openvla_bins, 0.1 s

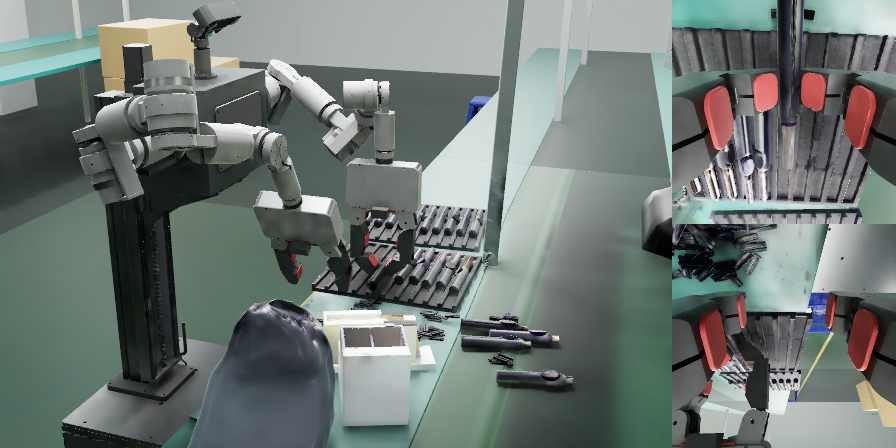R -38 129 1891, 18 61 77, -94 -13 31, 106. L 118 123 2001, 0 94 33, -93 -12 34, 3. Camera 852, 0 -94 -34

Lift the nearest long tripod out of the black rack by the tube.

130 128 127 128 128 128 254 128 128 128 128 128 127 0
